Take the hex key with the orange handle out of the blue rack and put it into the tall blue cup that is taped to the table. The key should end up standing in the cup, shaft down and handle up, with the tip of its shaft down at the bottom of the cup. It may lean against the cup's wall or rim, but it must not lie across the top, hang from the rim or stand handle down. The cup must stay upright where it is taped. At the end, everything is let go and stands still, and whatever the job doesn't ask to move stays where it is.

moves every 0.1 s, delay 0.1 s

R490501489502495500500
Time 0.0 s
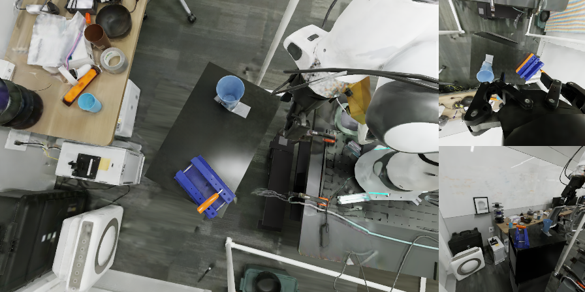C583 R536645282482597481485478404088e657550253

R481503477503491499500
R473504470504487499500
R467505467505485499500
R464505468505484499500
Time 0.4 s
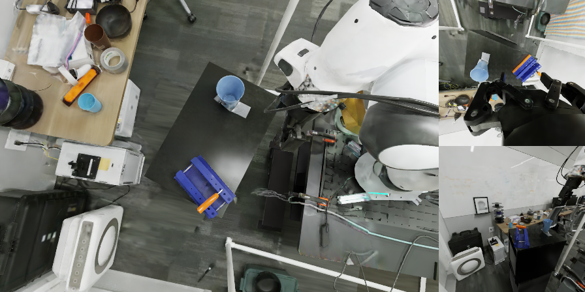C583 R532646275485597482493481402088e654550254

R462506469505484499500
R471504480504488499500
R470506480504488499500
R469507478505486499500
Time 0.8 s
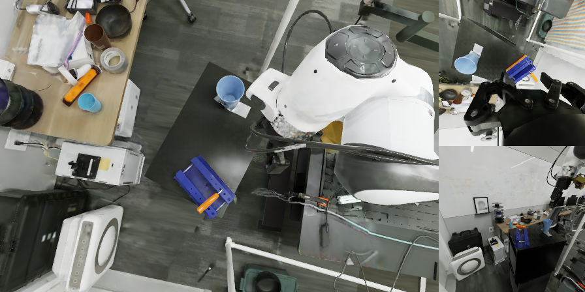C583 R524648265488598484506485401088e645548255

R465508472505484499500
R472506479505488499500
R471508479505487499500
R469510479506486499500
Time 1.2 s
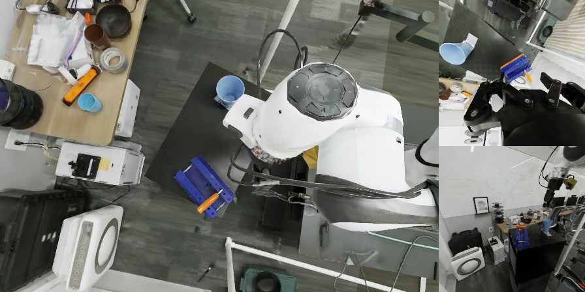C583 R518650257491599486517487402088e637547255

R466512475506484500500
R472510482505488500500
R471513481505487499500
R470515480506486499500
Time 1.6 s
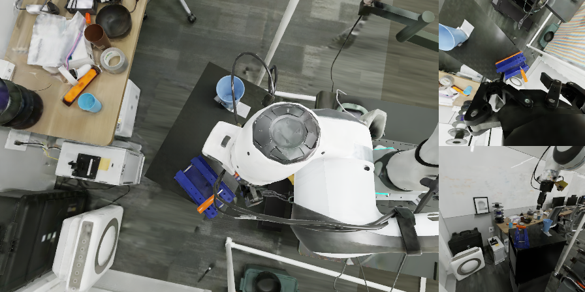C583 R511653249493599489529491405088e628547254

R466517476506484500500
R472513482505488500500
R472517481505487500500
R471520481506486499500
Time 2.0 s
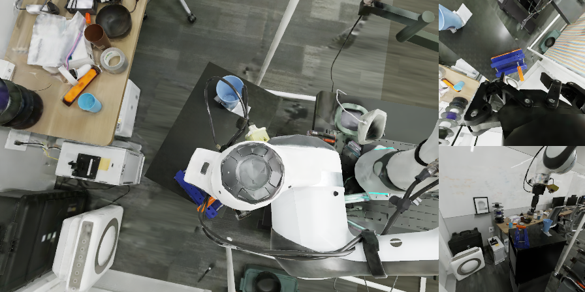C583 R504658241496600492541495409088e618548253

R469523479506484499500
R473519483505487500500
R475520485504488500500
R478519489504489500500
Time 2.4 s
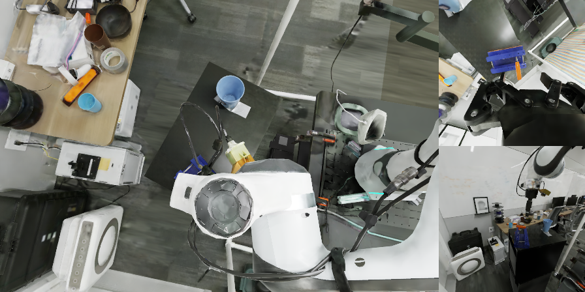C583 R498664234498600496552498415088e608550251

R480517491504490500500
R482515492503491500500
R484513493503492501500
R487508496502494501500
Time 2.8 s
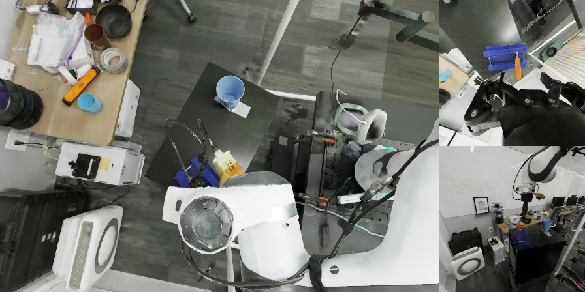C583 R494670230499600499559499419088e602553249

R489507498502494501500
R490505498502495501500
R490506498503495501500
R490507497503495501500
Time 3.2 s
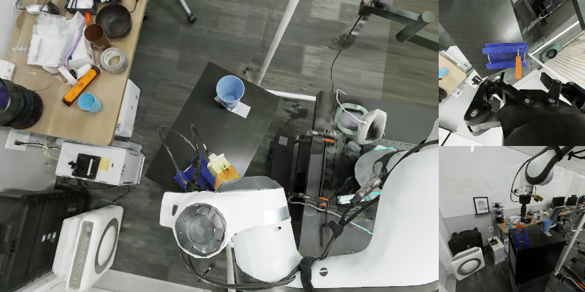C583 R493672229499600499562500421088e599554249

R490508497502494501500
R491506498502495501500
R492503500502496501500
R493501501501497501500
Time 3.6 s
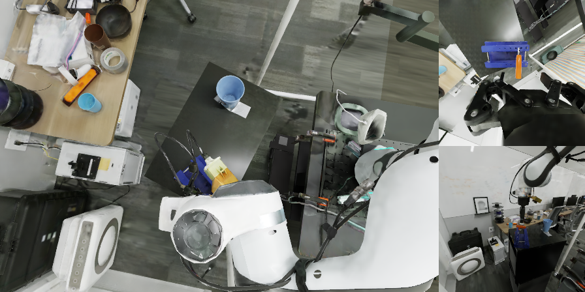C583 R492675228500600501564501423088e597555248

R493499501
R494499501
R494499501
R495499501
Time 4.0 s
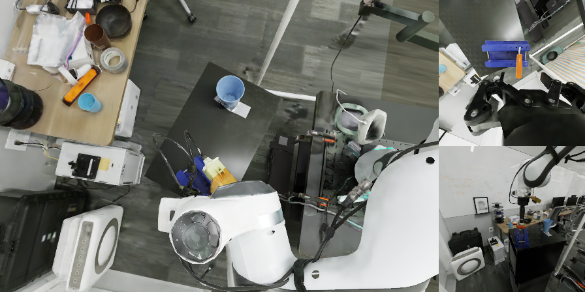C583 R491675228499600501565501424088e596555248

R496500501
R498500501
hold
hold
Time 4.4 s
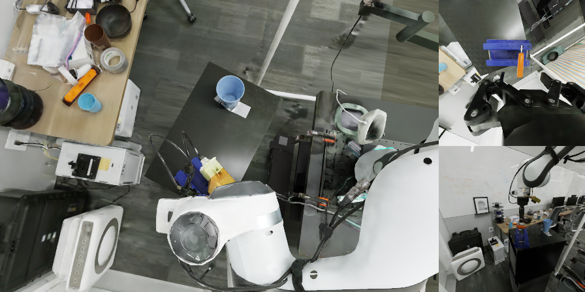C583 R490675228499600501566502425088e596555248

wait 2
R501512500
R501521500
R502523500
R503526500
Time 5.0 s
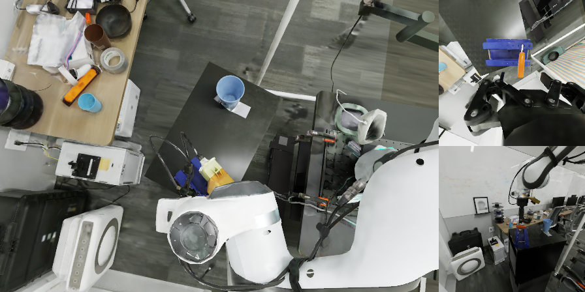C583 R489677228499600501566502425088e594556248

R504523500
R505520500
R506513501
R506510501
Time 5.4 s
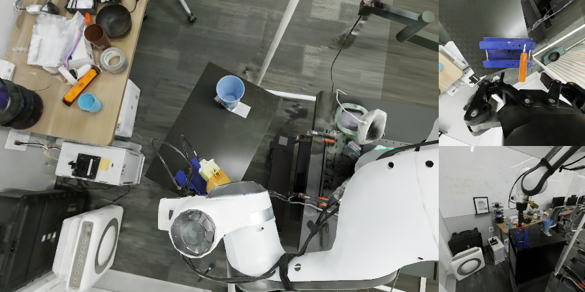C583 R489684227499600501567502425088e591558247

R506509501
R506509501
R506509501
R506510501501502500500
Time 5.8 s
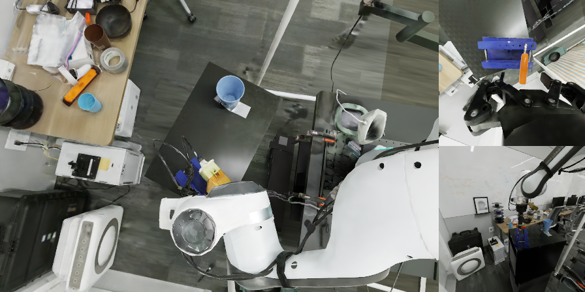C583 R489687227499600501567502426088e589559247

R506510501
R506508501
R506506501500503500460
R506503501500503500460
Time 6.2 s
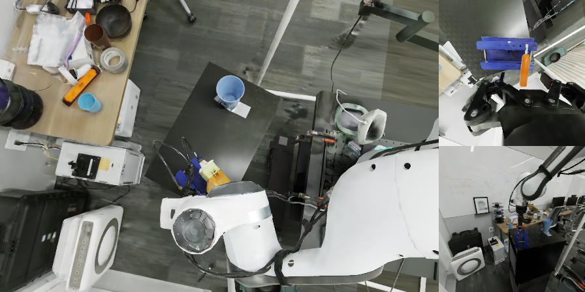C583 R489689227499600502567502426086e588560247

R506502501500503500460
R506501501500503500460
R506501501500503500460
R506501501500502501460
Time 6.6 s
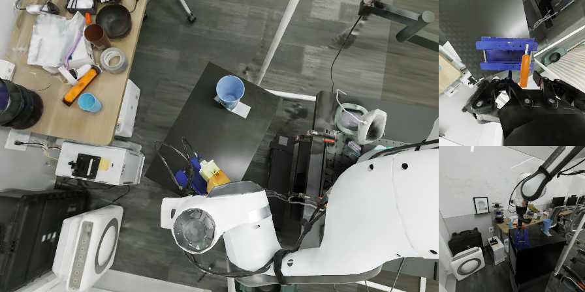C583 R489690227499600502567502426052e588560247

R505500501500502501460
R504498501500501500462
R503496501501501500472
R502495501501500500480
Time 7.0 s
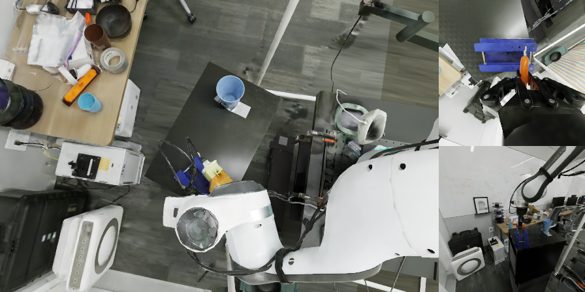C583 R490691227499600501565502424019e588560247

R502495501501500500481
R502496501500499500481
R501497500
R501498500
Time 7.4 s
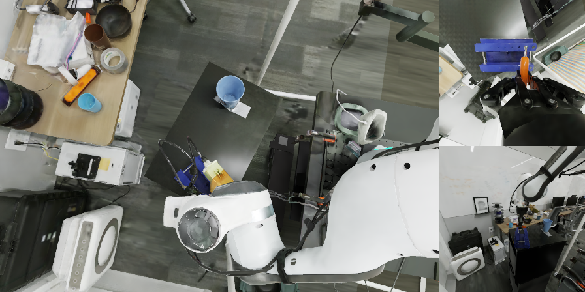C583 R490690228498600502565502424019e589559247

hold
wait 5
R500495501
R500490502
R501482502
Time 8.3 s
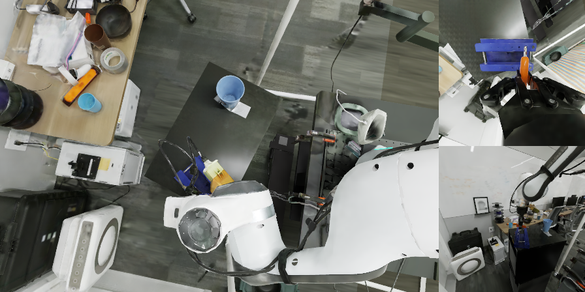C583 R490689228498600502565502424019e589559247

R501476502
R502468503
R502463503
R502454503
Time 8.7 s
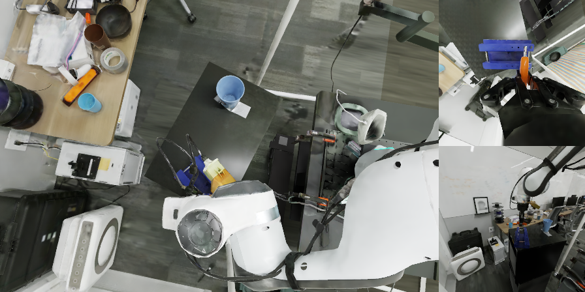C583 R491682228498600502566503425019e593557248

R502446503
R505441512
R506438521
R508452532
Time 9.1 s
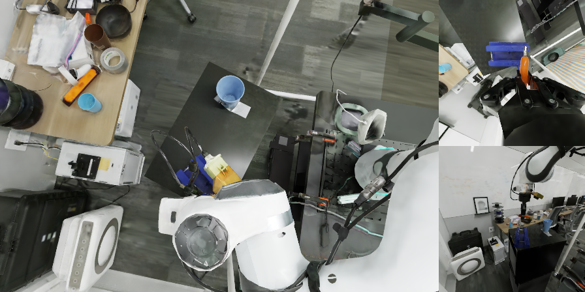C583 R492667231498600504566504425019e602553249

R509467538497501500490
R510480540496501500490
R509492528496501500490
R510496527496500500490
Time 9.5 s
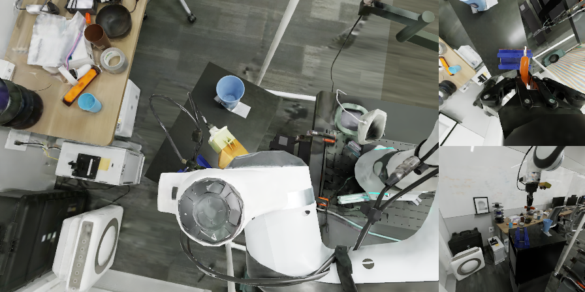C583 R494655242497600504566505425019e610550251

R511497529496500500490
R512496534496500500490
R509496527496500500490
R510496528496500500490
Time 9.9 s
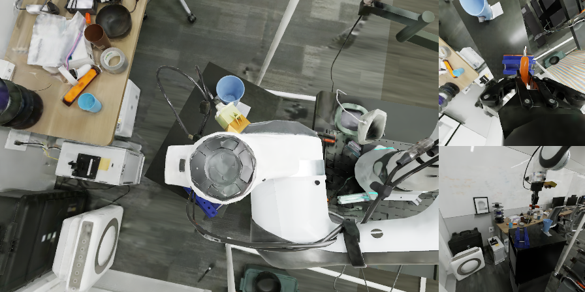C583 R498653254497600504566505425019e614549254

R510496530496500500490
R511496535496501501490
R508497527496501501490
R509498529496501501490
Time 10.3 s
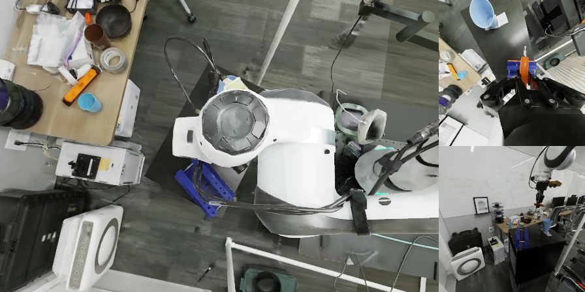C583 R500651264497600503566505425019e617548255

R509498530496500501490
R509498536496500501490
R506499528496500501490
R506499529496500501490
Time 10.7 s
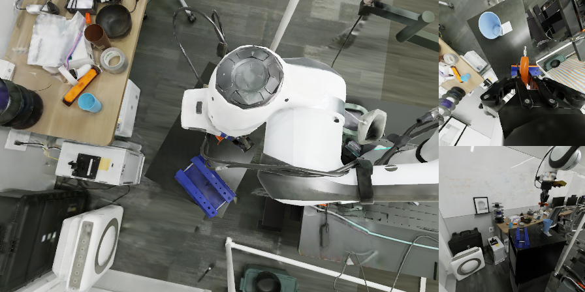C583 R504650277496600503566504425019e620548257

R507499531496500501490
R508499536496500501490
R506499528496500501490
R506499529496500502490
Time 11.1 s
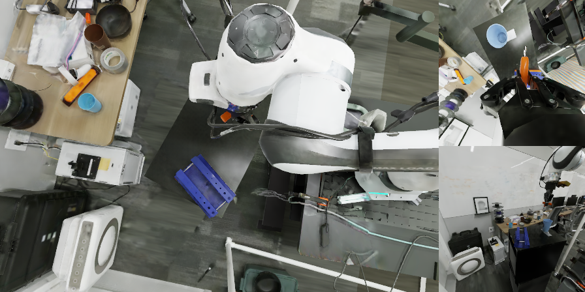C583 R507650286496600502566504425019e621548258

R506499531496500502490
R507499537496500502490
R504499529496501502490
R503499531497501502490
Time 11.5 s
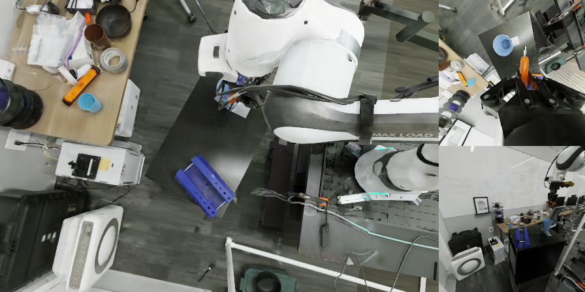C583 R511650299496600501566503425019e622548260

R502498533497500502490
R502498538497500502490
R499498532497500502490
R497498530497501502490
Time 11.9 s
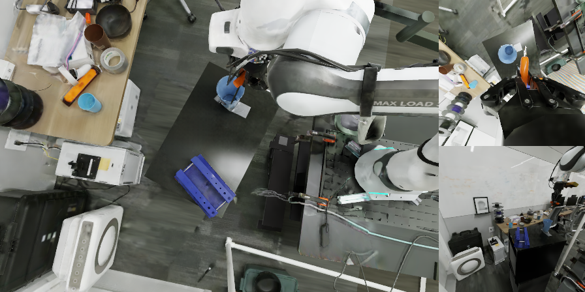C583 R515650309495600500566503425019e622548261

R495499526497500501490
R493500525
R492501523
R491502521
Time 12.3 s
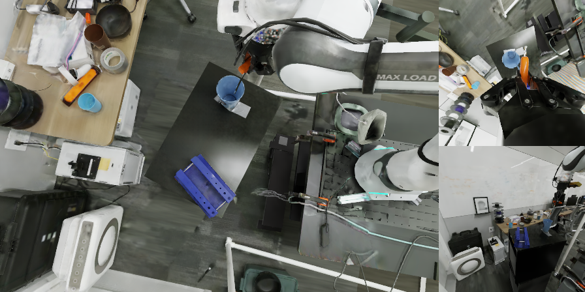C583 R517649316494600499566503425019e623548262

R490503515
R489503513
R489502512
R489502513
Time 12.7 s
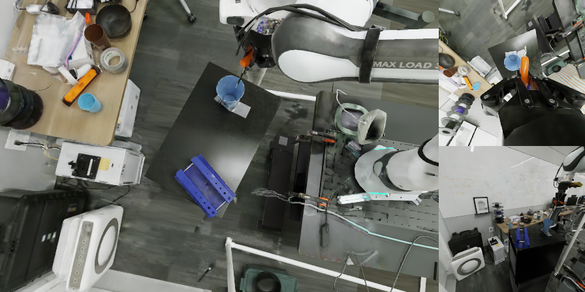C583 R518649320494600499566503425019e622548263

R490502514498501501490
R490502515
R490502513
R489502510
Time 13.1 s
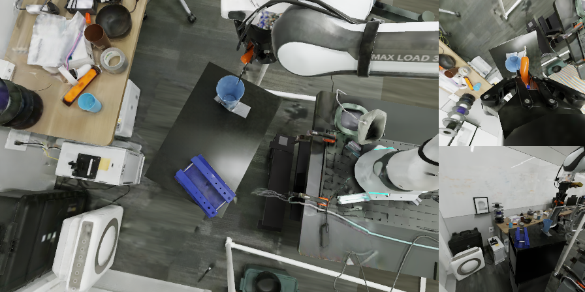C583 R519649323494600499566503425019e621548263

R488502507
R487502506
R487502505
R487502505
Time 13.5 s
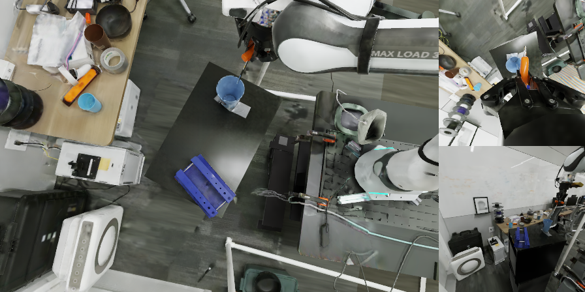C583 R519649324494600499566503425019e621548263

R489502505
R492502504
R496501502
hold
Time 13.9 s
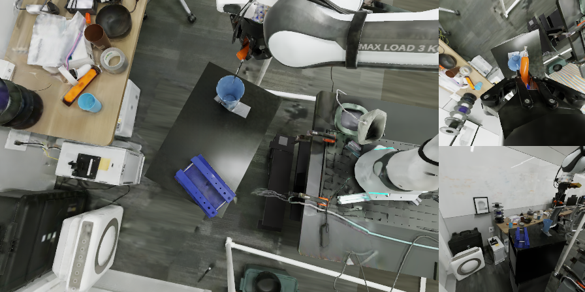C583 R516650325493600498565503424019e618549264

R500499498
R501498498
R502498498
R502499499
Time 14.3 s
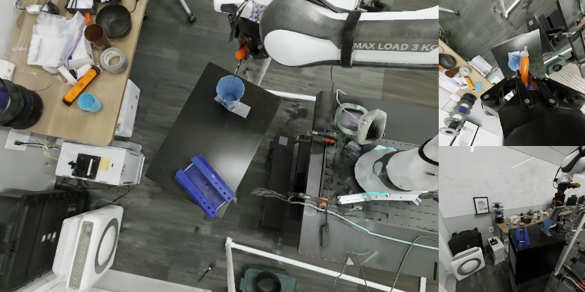C583 R515650325493600497565502424019e616549264

R502499499
R502499498
R502499498
R502499498
R502499498
R502499498
R502499498
R502500499
R502501499
R502502499
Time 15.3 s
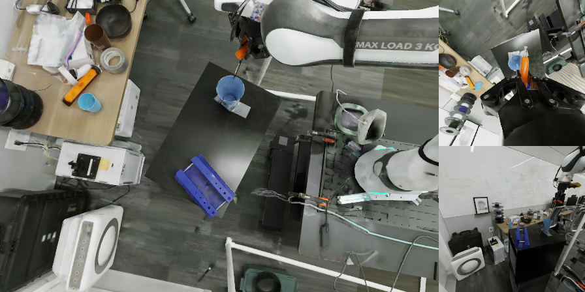C583 R515649325493600497565502424019e617549264

R501502499
hold
hold
hold
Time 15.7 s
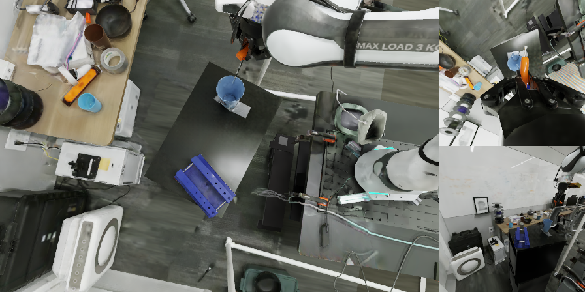C583 R516650325493600497565502424019e617549264

hold
R500515501
R501530502
R500537503
R499545504
R497550506
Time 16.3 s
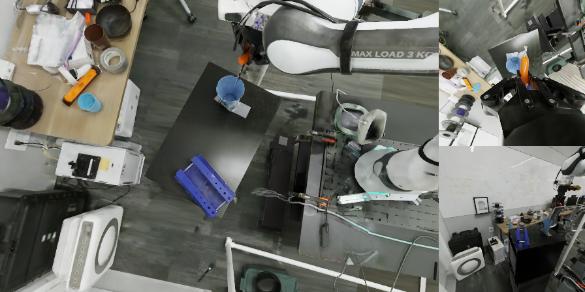C583 R518656324494600497565502424019e616549265

R496551507
R495552508
R495550508
R495545508
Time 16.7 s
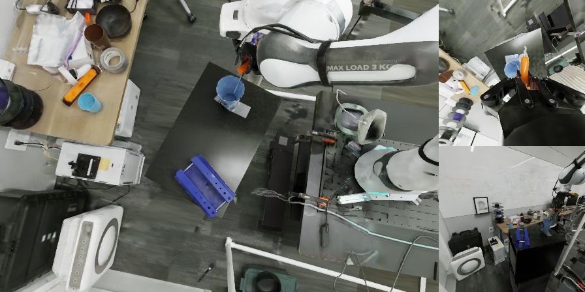C583 R518669323494600497565501424019e611550266

R495536507
R494530507
R494525507
R494522507
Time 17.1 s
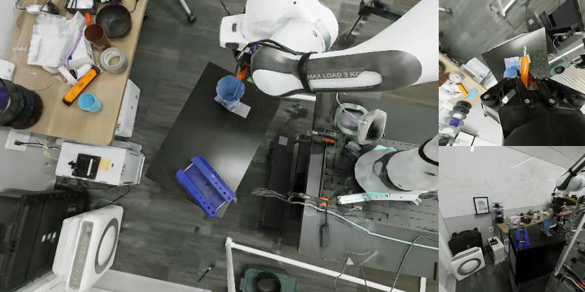C583 R518679324494600497565501424019e606552267

R494520506
R495518506
R495516506
R495516506
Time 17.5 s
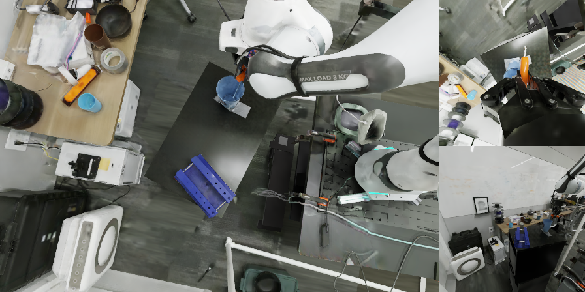C583 R518684324494600497565501424019e603554268

R495516506
R495515506
R495512506
R495509506
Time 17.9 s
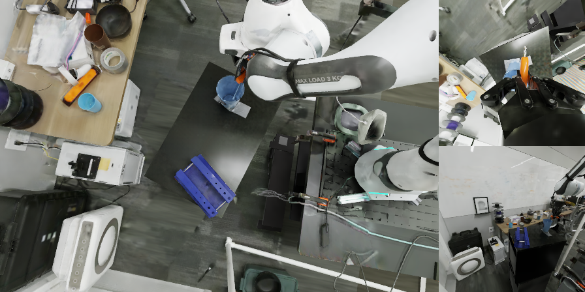C583 R518686324494600497565501424019e601554268

R495507506
R495506506
R496506505
R496504504
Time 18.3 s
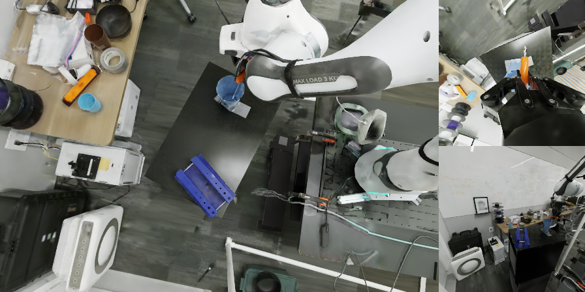C583 R518688325493600497565502424019e600555269

R497502503
R497500502
R497499502
R498498501
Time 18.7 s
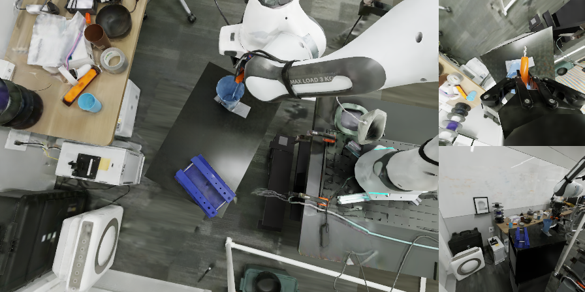C583 R518689325493600497565503424019e599555269

hold
hold
hold
hold
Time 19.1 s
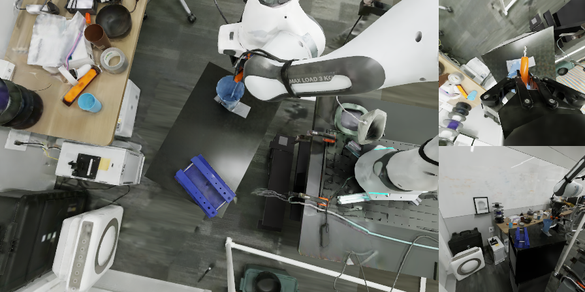C583 R517688326493600498565503424019e599555269

R501500499499500500523
R501500499499500500523
R501500499499500500523
R501500499499500499515
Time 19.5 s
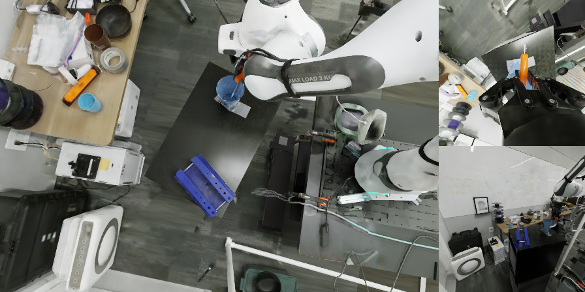C583 R517688326493600498565503424027e599555269

R501500499499500499506
hold
hold
hold
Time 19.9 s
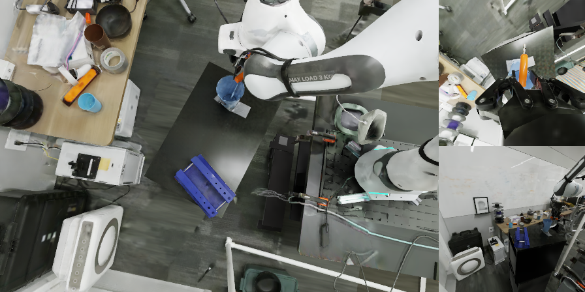C583 R517688325493600497565502424041e599555269

hold
hold
hold
hold
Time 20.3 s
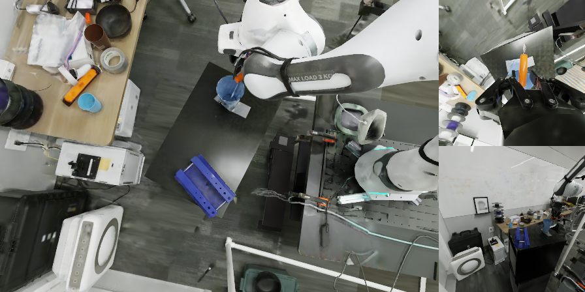C583 R517688325493600497565502424041e599555269

R500484500500500500540
R500468500500500500540
R500445500501500501540
R503426500501500501534
